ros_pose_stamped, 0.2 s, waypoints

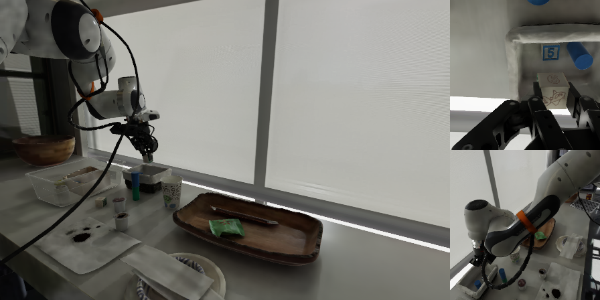R 700 342 164, 26 3 -97, -10 100 0, 30. Camera 0 -457 445, 84 48 -23, 50 -86 4
pose: {position: {x: 0.7001, y: 0.3422, z: 0.1645}, orientation: {x: -0.049, y: 0.990, z: 0.008, w: 0.131}}
gripper: {position: 0.0301}

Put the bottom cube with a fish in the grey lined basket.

pose: {position: {x: 0.7374, y: 0.3670, z: 0.1488}, orientation: {x: -0.047, y: 0.992, z: 0.005, w: 0.116}}
gripper: {position: 0.0001}
